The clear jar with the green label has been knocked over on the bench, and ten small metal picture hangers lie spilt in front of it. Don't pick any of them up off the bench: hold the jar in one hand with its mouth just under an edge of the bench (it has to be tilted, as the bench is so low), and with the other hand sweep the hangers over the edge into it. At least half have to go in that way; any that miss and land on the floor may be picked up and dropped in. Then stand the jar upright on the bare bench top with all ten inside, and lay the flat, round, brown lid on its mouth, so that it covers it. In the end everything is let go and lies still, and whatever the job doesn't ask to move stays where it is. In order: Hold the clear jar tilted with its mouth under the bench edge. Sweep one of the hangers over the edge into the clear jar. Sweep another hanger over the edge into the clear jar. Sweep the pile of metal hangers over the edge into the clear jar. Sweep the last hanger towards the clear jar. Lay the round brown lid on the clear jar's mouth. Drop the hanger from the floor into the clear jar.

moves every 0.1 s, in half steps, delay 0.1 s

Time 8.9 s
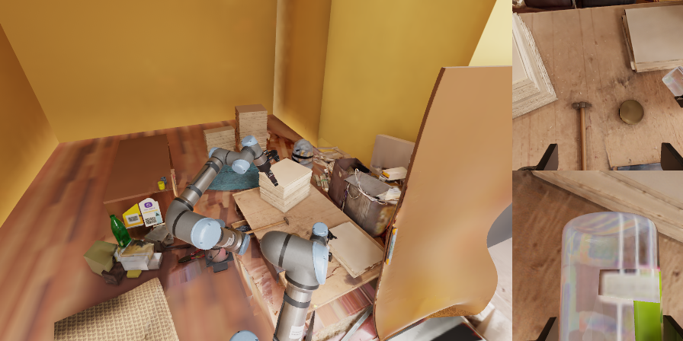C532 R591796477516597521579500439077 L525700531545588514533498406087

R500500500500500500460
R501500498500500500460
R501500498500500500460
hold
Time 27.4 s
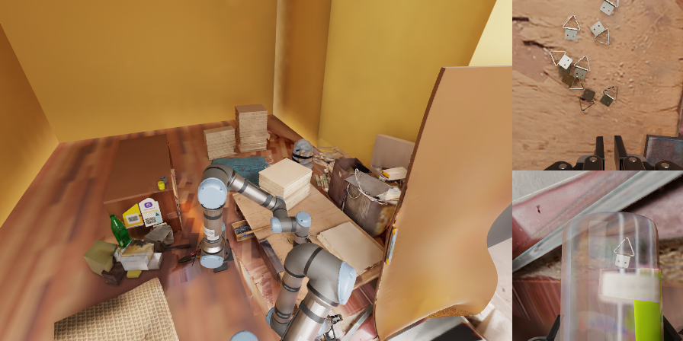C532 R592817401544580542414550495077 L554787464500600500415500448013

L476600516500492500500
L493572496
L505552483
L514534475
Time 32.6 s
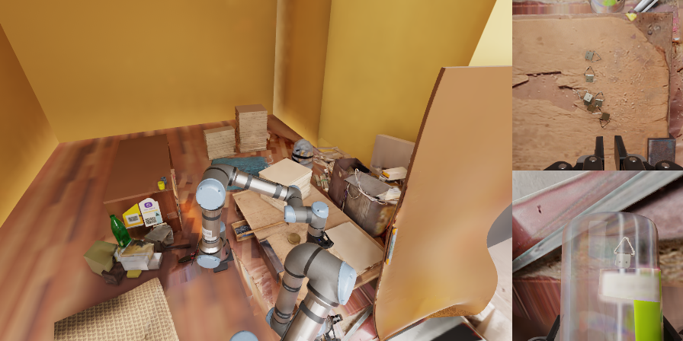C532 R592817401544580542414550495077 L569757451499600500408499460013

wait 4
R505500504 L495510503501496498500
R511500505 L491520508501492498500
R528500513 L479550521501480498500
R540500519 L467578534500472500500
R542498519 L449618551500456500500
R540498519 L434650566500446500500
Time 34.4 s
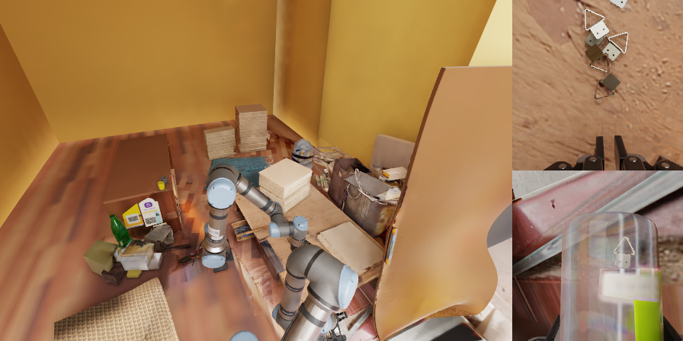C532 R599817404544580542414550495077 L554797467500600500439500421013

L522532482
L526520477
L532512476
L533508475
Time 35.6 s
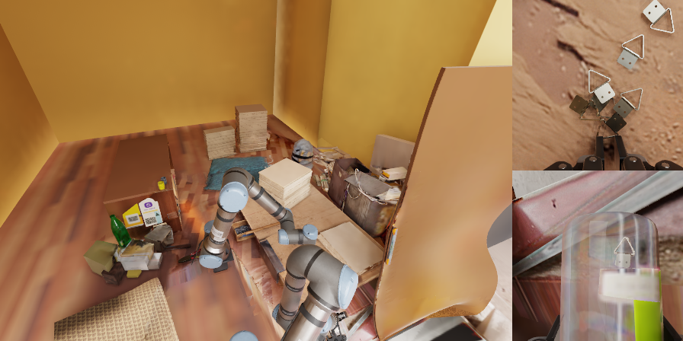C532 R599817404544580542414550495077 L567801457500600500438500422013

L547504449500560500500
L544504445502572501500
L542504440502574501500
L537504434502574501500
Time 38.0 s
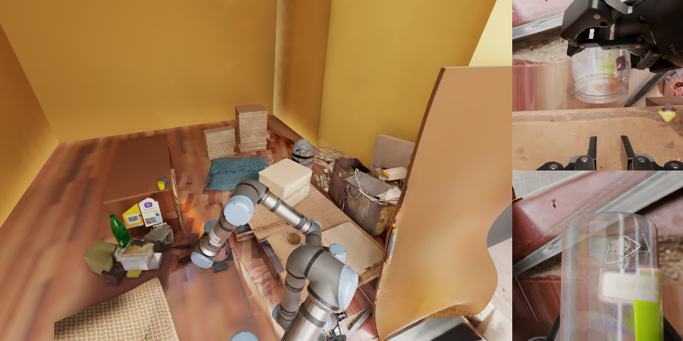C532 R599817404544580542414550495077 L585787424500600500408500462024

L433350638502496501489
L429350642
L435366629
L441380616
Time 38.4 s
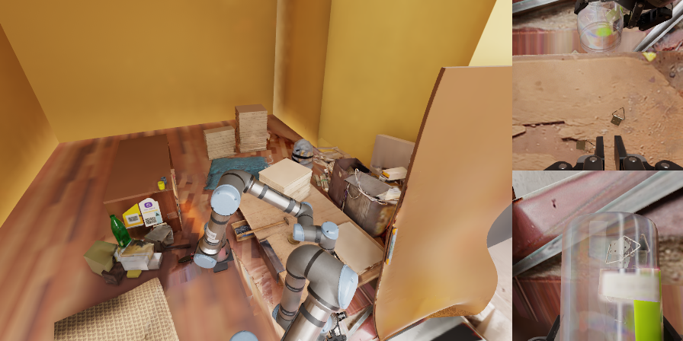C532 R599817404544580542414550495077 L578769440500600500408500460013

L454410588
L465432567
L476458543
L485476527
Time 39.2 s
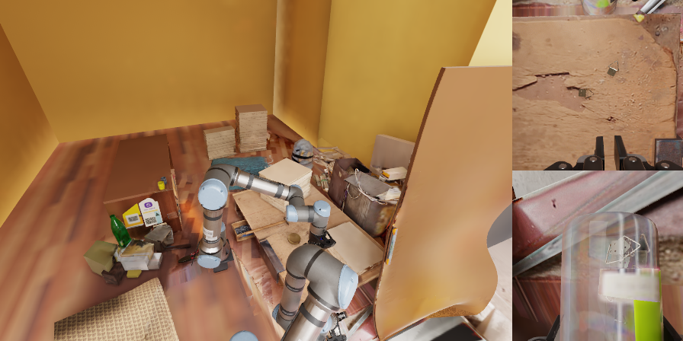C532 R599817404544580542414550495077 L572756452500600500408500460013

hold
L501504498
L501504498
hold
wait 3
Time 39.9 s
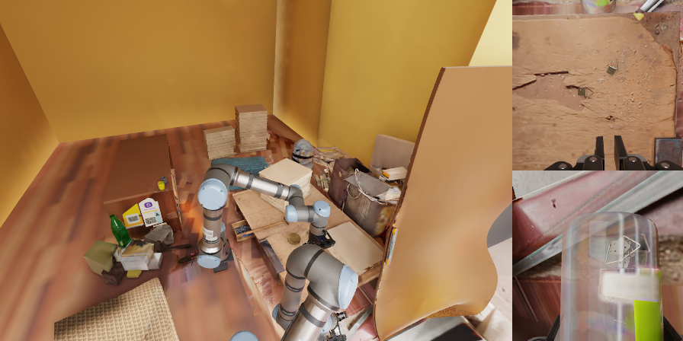C532 R599817404544580542414550495077 L572757452500600501408500460013

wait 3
L498510499498498499500
L496522499498496499500
L490556497498490499500
L487586496500486500500
L479634494499480502500
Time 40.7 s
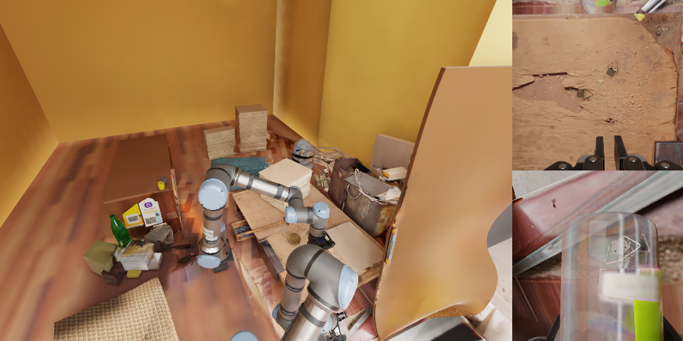C532 R599817404544580542414550495077 L571760452500600500409500459013

L472670489499476502500
L468686488500474500500
L468690488500474500500
L476666484500478500500
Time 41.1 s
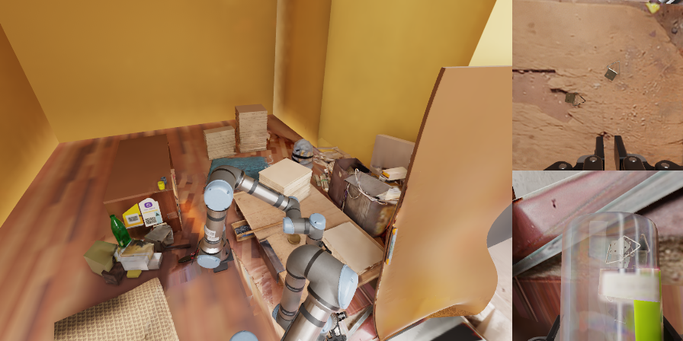C532 R599817404544580542414550495077 L569778451500600500413500450013

L485640481500484500500
L497604476500488500500
L508576473500494500500
L515550471
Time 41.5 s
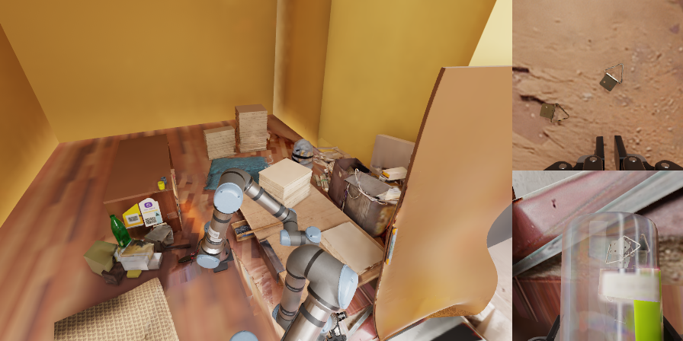C532 R599817404544580542414550495077 L567797448500600500418500443013

L520532470
L525516468
L525508466
L528502465
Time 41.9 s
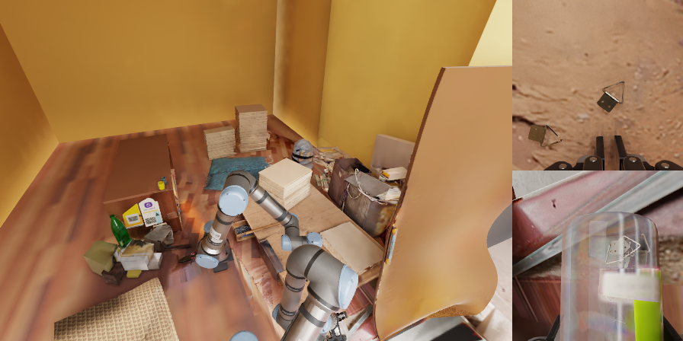C532 R599817404544580542414550495077 L569801445500600500418500443013

L528500463
L529500459
L530500457
L533500454
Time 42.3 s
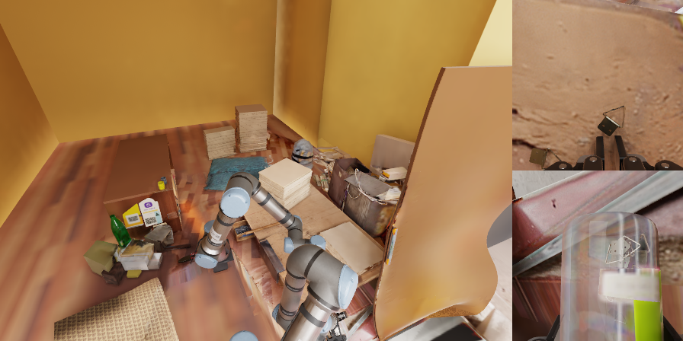C532 R599817404544580542414550495077 L572801441500600500418500443013

L536500452500498500500
L537500448
L500500500500500500500
hold
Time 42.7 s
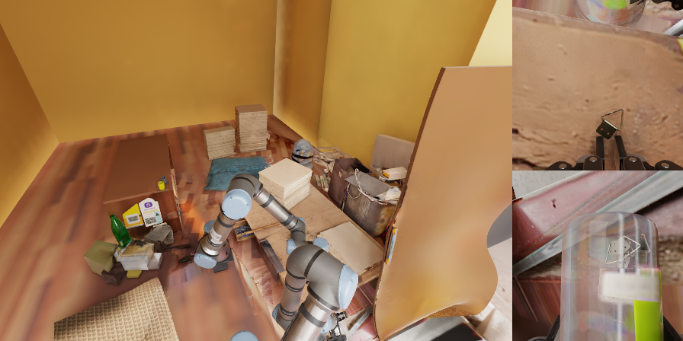C532 R599817404544580542414550495077 L574801437500600500418500443013

L493500510
L493500510
L493500508
L496500505
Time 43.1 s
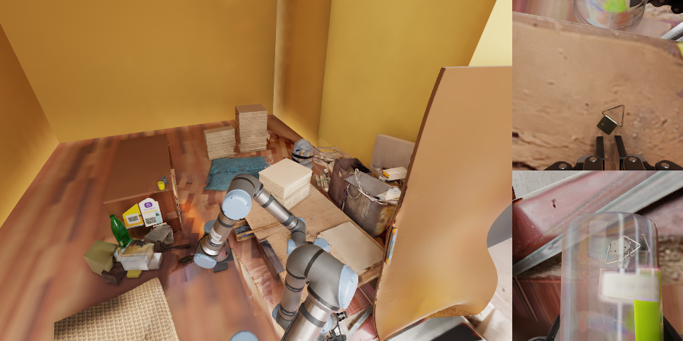C532 R599817404544580542414550495077 L574801437500600500418500443013

L497500503
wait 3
L499486504
L500472506
L502432521500508500511
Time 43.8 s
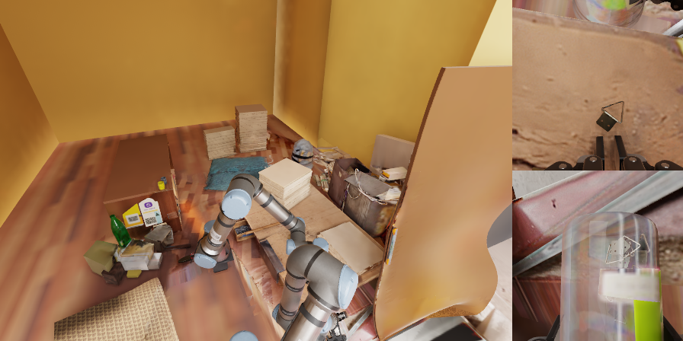C532 R599817404544580542414550495077 L573801437500600500418500443013

L505396537500518500511
L509366551500526500511
L510350562500534500511
L510366557500530500491
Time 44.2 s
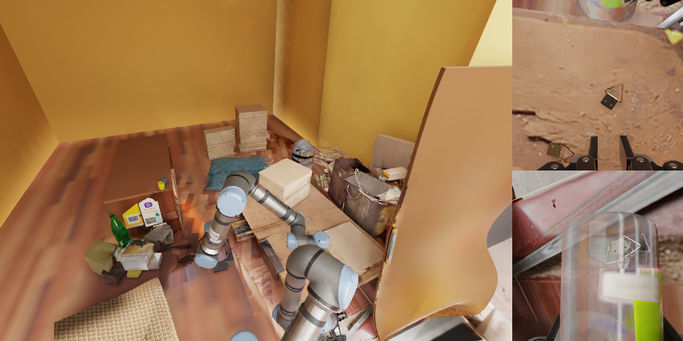C532 R599817404544580542414550495077 L573791441499600500415499448023

L508388549500526500489
L507424533501518498489
L506452521501510498489
L505472510
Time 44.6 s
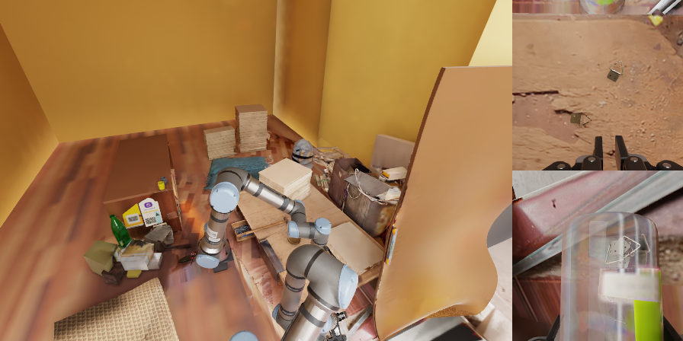C532 R599817404544580542414550495077 L574777448499600500409499459013

L505484506
L504490501
L504492501
L504494501
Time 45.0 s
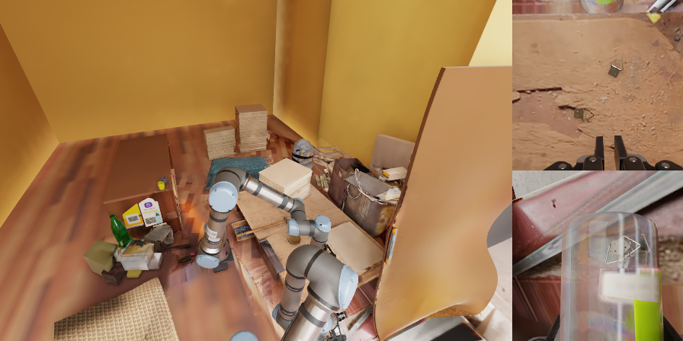C532 R599817404544580542414550495077 L574775448500600500409500459013

L502496501
hold
hold
hold
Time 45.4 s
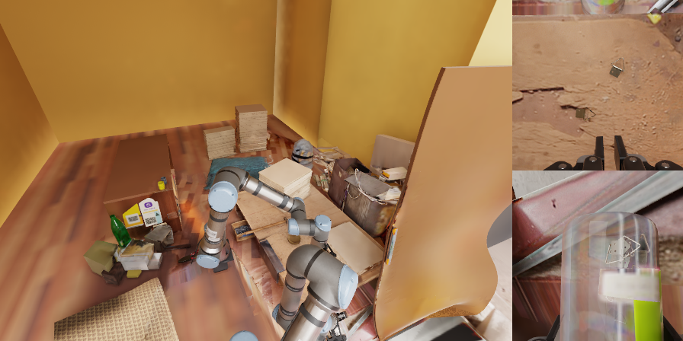C532 R599817404544580542414550495077 L575775448500600500409500459013

hold
L501502496
L504502493
L507502492
L505502491
L504502493
L501502496
hold
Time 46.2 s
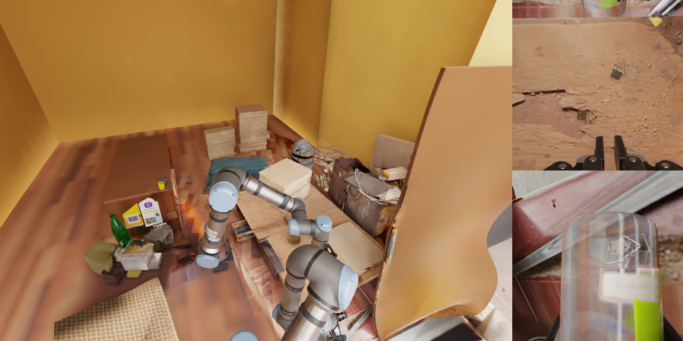C532 R599817404544580542414550495077 L576774448500600500409500459013

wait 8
L496510499500498500500
L492522498500494500500
L483552493500484500500
L472582489500474500500
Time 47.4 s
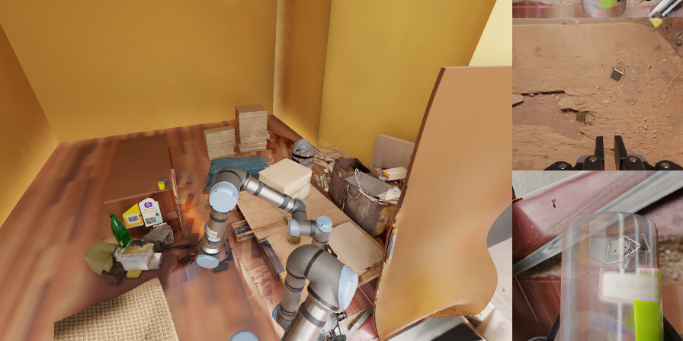C532 R599817404544580542414550495077 L575776447500600500409500458013

L464610487500466500500
L459628483500460500500
L469622480500466500500
L480610477500474500500
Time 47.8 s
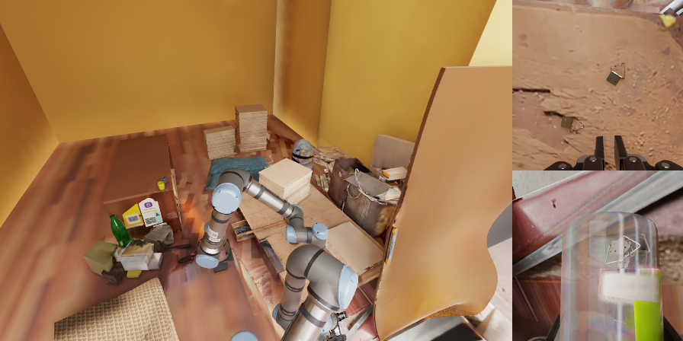C532 R599817404544580542414550495077 L571789445500600500416500446013

L494584473500484500500
L504562472500490500500
L513542471
L518526470
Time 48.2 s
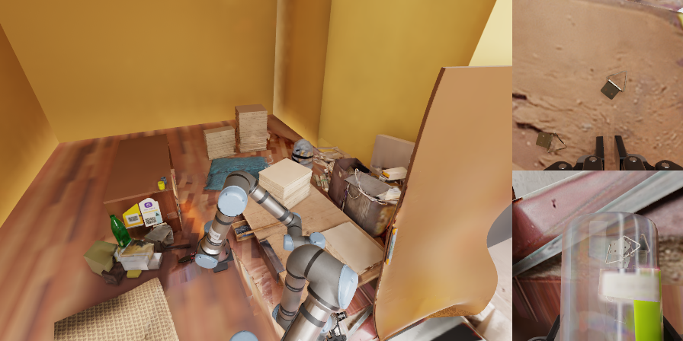C532 R599817404544580542414550495077 L570799442500600500420500440013

L525514468
L525506468
L527504466
L528502465
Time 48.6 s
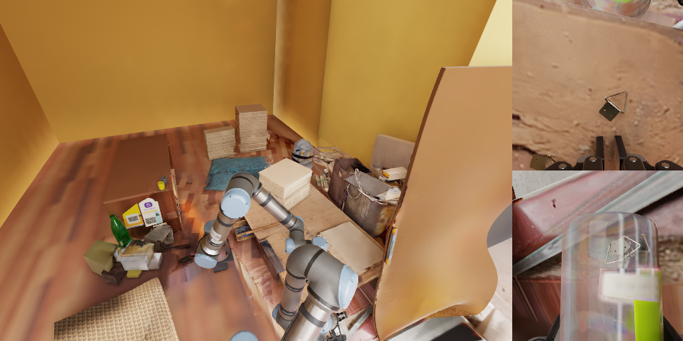C532 R599817404544580542414550495077 L573801439500600500420500439013

L529502461
L531500459
L532500456
L535500454
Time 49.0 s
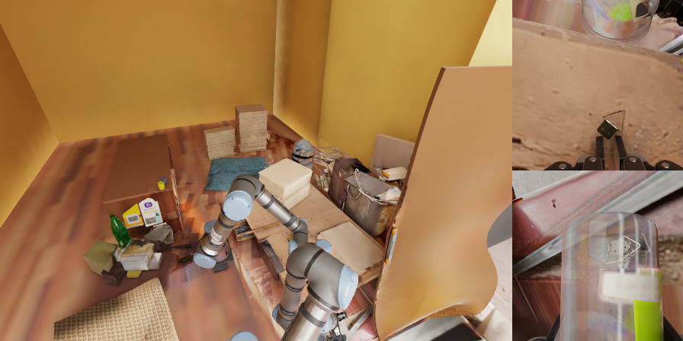C532 R599817404544580542414550495077 L577801434500600500420500439013

L538500451
L539500449
L542500446
L543500442
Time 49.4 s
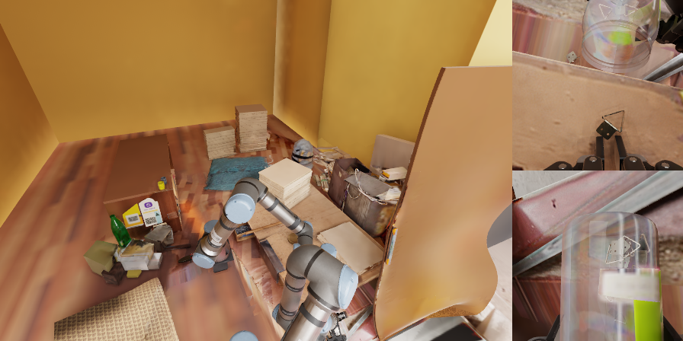C532 R599817404544580542414550495077 L581801428500600500420500439013

L546500439
L547500437
L543500442
L539500449
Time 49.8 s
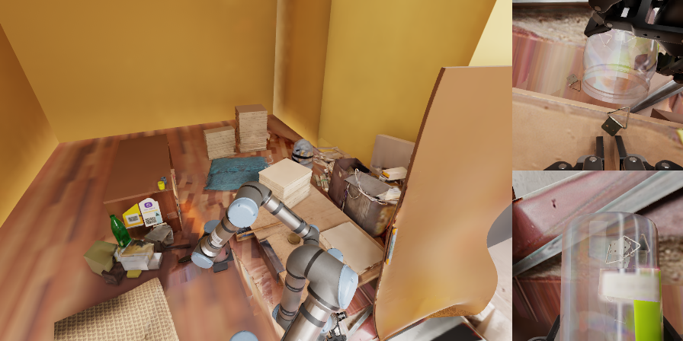C532 R599817404544580542414550495077 L586801422500600500420500439013

L527490466
L517482480
L500460506500504500511
L489444530500508500511
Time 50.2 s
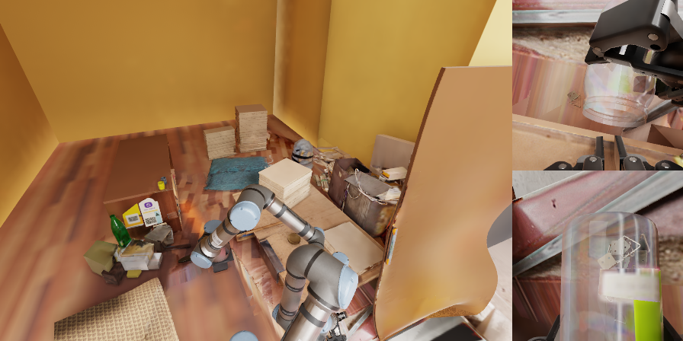C532 R599817404544580542414550495077 L590800417500600500420500439013

L471422568500516500511
L456408602500522500511
L442400629500526500490
L435394645500530500489
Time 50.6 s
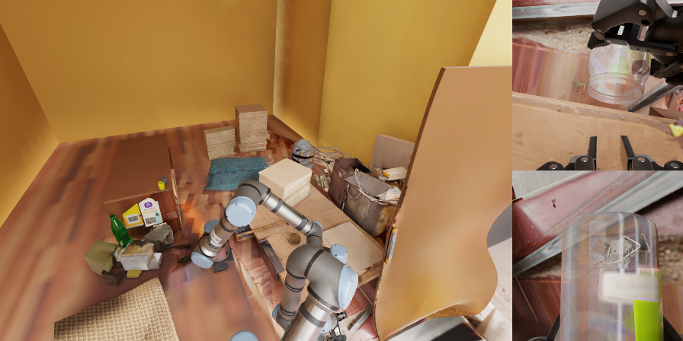C532 R599817404544580542414550495077 L586790425500600500416500445024

L436402639500530500489
L439412630500528500490
L452432600500522500500
L462448576500516500500
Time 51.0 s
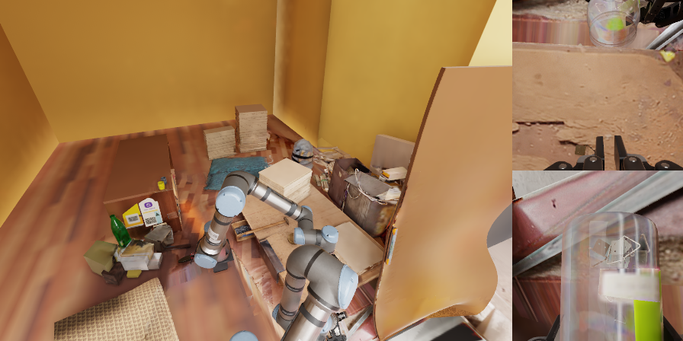C532 R599817404544580542414550495077 L580780440500600500411500454013

L475466549500510500500
L484480531
L491490516
L495494509
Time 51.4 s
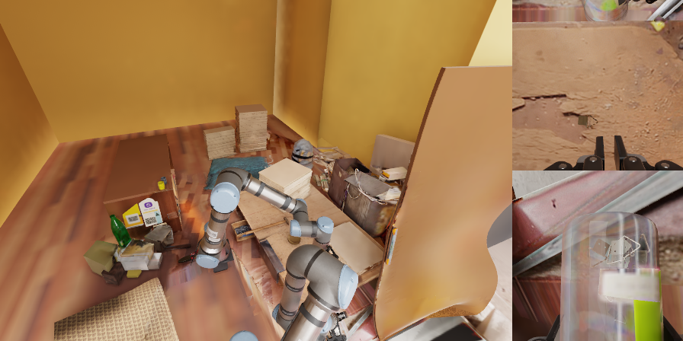C532 R599817404544580542414550495077 L576775447500600500409500459013

L496496505
L497498503
hold
hold
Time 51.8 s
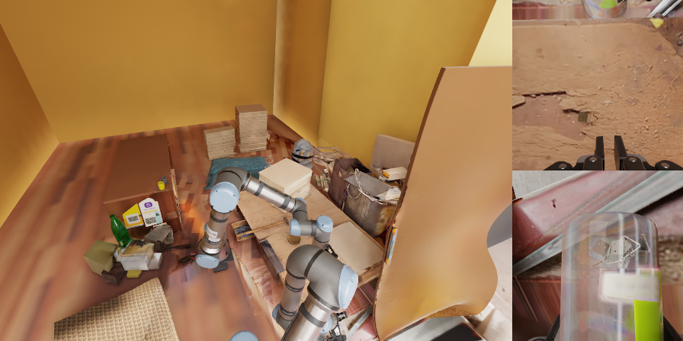C532 R599817404544580542414550495077 L576775447500600500409500460013

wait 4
L502508507
L502518515500502500500
L503544539500508500500
L503568559500512500500
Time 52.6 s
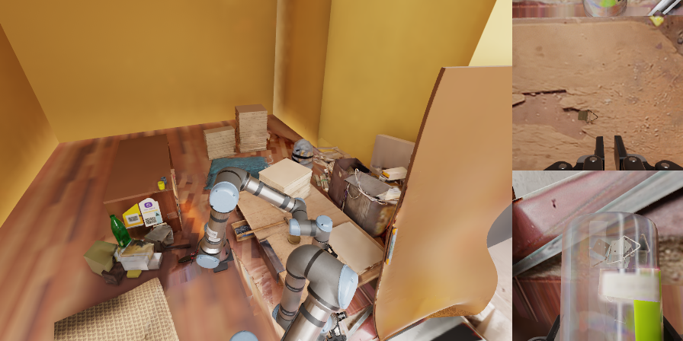C532 R599817404544580542414550495077 L576775448500600500408500460013

L503598585500516500500
L504618604500520500500
L505618594500518500500
L505612579500516500500
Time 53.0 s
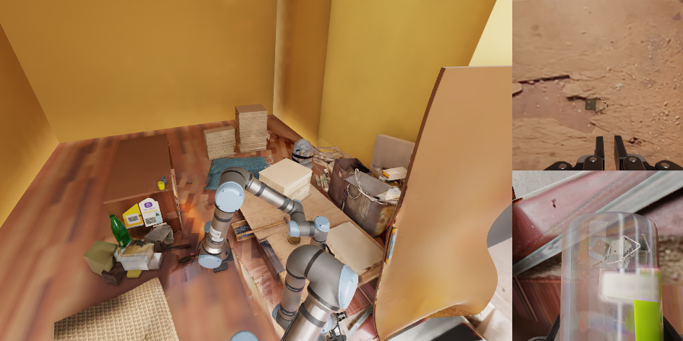C532 R599817404544580542414550495077 L577785457500600500406500465013

L506592544500512500500
L509574513500508500500
L509554490
L510538476
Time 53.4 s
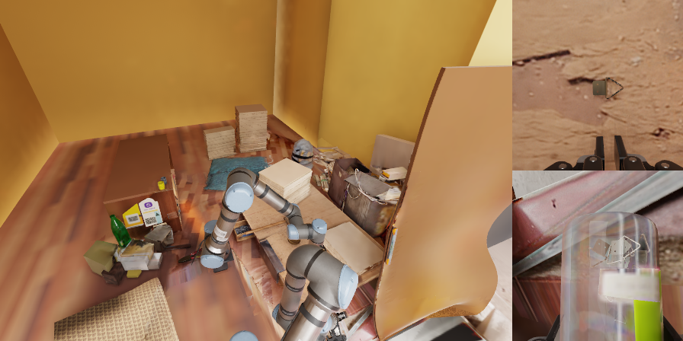C532 R599817404544580542414550495077 L578798464500600500404500471013

L511524466
L512514462
L515508459
L515504457
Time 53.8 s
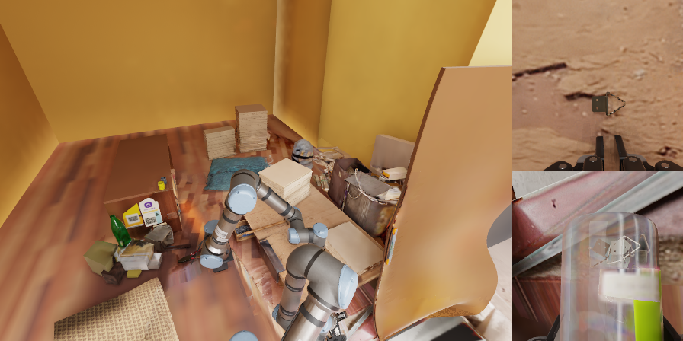C532 R599817404544580542414550495077 L579800460500600500404500471013

L517504453
L515502450
L516502446499502502500
L517502445
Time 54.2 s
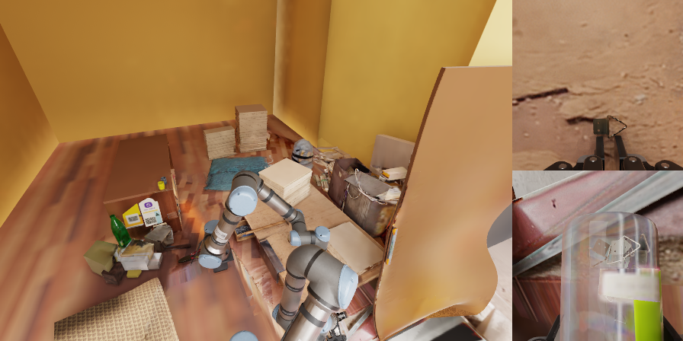C532 R599817404544580542414550495077 L580801455500600500404500471013

L516502440499504502500
L517502436
L519502432500504500500
L520502429
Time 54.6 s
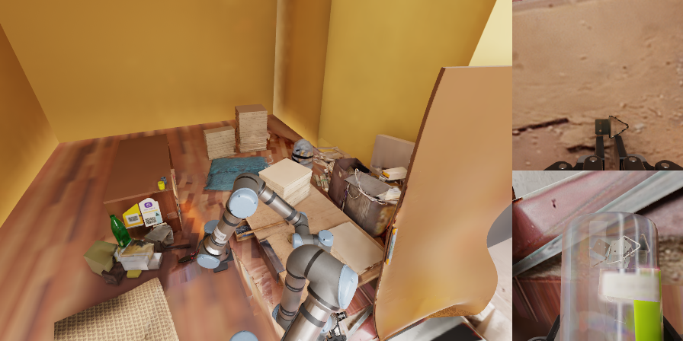C532 R599817404544580542414550495077 L582801448500600500404500473013

L521502425500504500500
L520502420
L521502417
L522502415
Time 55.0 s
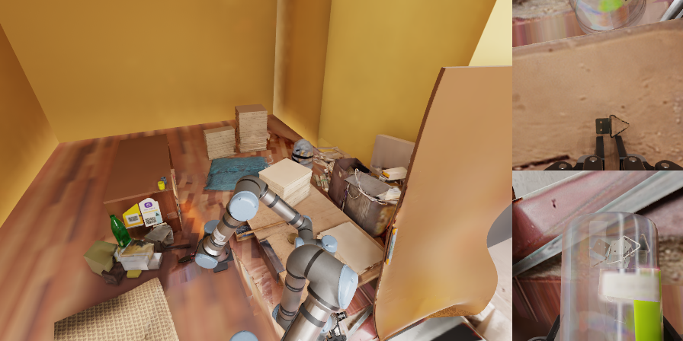C532 R599817404544580542414550495077 L585801439500600500403500474013

L523502411
L524502409
L525502405
L525502405
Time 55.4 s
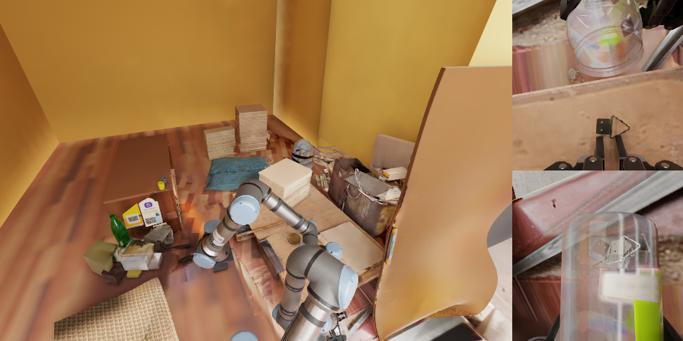C532 R599817404544580542414550495077 L588801428500600500403500474013

L522502415
L518502426
L511492449
L507482471
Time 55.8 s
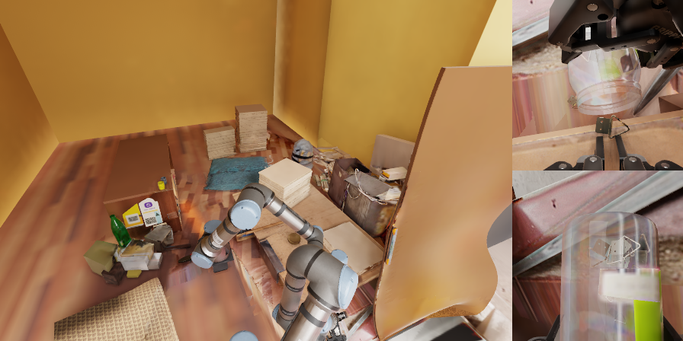C532 R599817404544580542414550495077 L590801419500600500403500474013

L496462501500498500511
L488444526500496500511
L475422568500490500511
L462410603500486500511
